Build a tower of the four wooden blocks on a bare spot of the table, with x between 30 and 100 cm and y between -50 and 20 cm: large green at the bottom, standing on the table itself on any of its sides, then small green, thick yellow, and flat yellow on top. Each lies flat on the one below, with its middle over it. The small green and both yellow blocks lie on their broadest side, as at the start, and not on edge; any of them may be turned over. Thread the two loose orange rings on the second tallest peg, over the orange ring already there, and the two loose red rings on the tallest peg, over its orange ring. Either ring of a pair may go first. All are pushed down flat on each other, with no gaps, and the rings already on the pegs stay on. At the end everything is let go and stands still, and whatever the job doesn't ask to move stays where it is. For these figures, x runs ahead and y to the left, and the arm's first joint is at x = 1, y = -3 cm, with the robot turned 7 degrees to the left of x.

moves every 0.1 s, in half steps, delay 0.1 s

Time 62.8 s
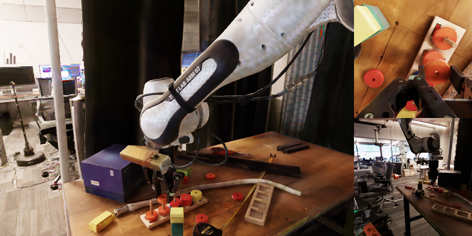C515 R487603402500600500417500556035e570484334

hold
hold
R498496500
R498494500
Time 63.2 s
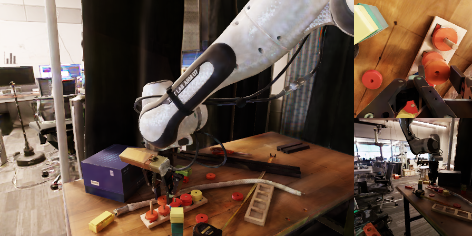C515 R487605402500600500417500556035e569484335

R498496500
hold
R500500498
R502506496
R502510496
R504514496
R502518496
R504520496
R504522494
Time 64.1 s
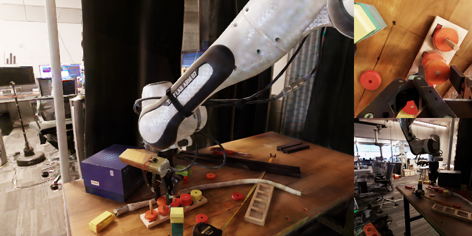C515 R487606403501600501417500556035e568485335

R504522494
R504522494
R504518492
R504514492
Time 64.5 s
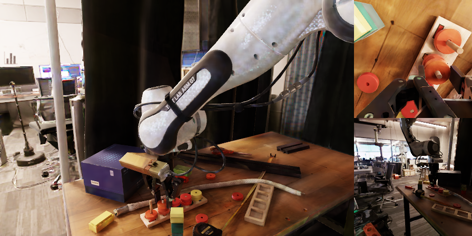C515 R487608403501600501417500556035e567486336

R504510490
R504508490
R504506490
R504506490
